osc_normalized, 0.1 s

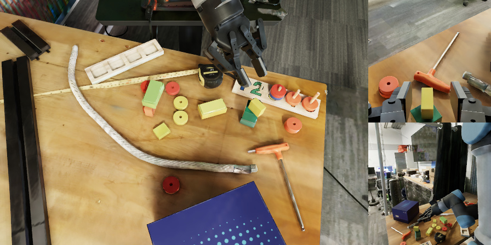R 460 114 157, 66 50 -56, 61 -80 1, 35. Camera 774 -14 559, -45 0 -89, -1 100 0

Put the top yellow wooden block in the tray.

[0.000, 0.000, 0.000, 0.000, 0.003, -0.003, 0.18]
